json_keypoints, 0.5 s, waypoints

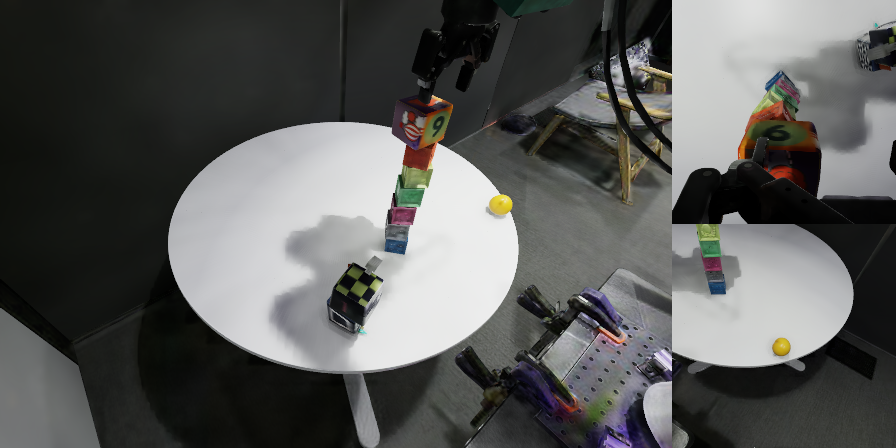R 540 10 441, 5 3 -100, 5 100 3, 88. Camera 228 486 687, 55 -45 -71, -62 -78 1
{"arm": {"points": [534.1, 7.2, 561.1, 536.9, -43.7, 439.7, 542.5, 64.3, 442.7]}}

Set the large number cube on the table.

{"arm": {"points": [594.6, -29.7, 555.7, 588.0, -83.1, 435.5, 601.8, 24.2, 435.8]}}
